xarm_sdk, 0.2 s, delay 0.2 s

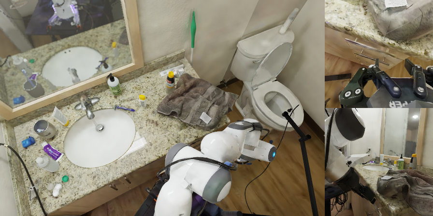R 608 26 -4, 18 62 -76, 98 -16 10, 64. Camera 79 71 1151, 37 26 -89, 58 -81 0
arm.set_servo_cartesian([608.5, 26.4, -3.6, 172.6, -39.8, 85.5])
arm.set_gripper_position(620)

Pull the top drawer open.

arm.set_servo_cartesian([595.3, 31.6, -15.0, 152.2, -35.8, 109.2])
arm.set_gripper_position(297)
